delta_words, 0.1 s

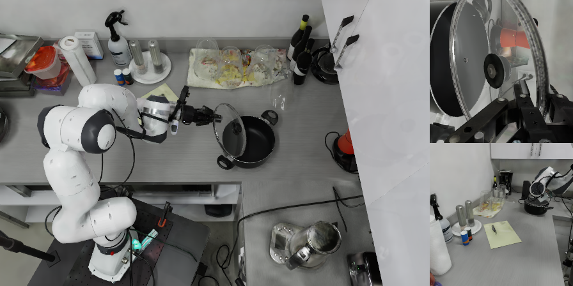R 16 1220 731, 96 28 1, 28 -96 0, 17. Camera 1474, 0 89 45, 100 0 0

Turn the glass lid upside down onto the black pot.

R left 1 up 63 near 16 tipaway 4 cw 4 tipleft 12 close 17
